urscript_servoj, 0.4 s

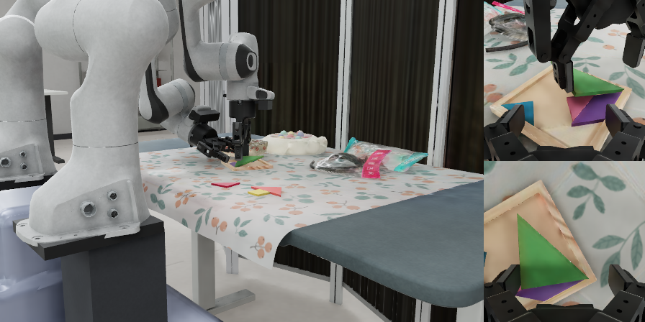R joints 20 28 6 -122 -8 146 37, 501 -11 36, -5 -5 -100, -77 -63 7, 82. L joints -13 40 13 -124 -101 107 116, 528 54 22, 21 -90 -37, -97 -23 0, 77. Camera -347 -1045 280, 62 76 -19, 77 -63 0
servoj([0.3416, 0.4888, 0.1043, -2.1339, -0.1309, 2.5489, 0.6475]) # right
rq_move(10) # right
servoj([-0.2339, 0.7048, 0.2353, -2.1643, -1.7677, 1.8688, 2.0207]) # left
rq_move(25) # left

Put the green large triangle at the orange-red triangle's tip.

servoj([0.3311, 0.5075, 0.1092, -2.1616, -0.1288, 2.6285, 0.6351]) # right
servoj([-0.2405, 0.7242, 0.2377, -2.1565, -1.7701, 1.8901, 2.0261]) # left
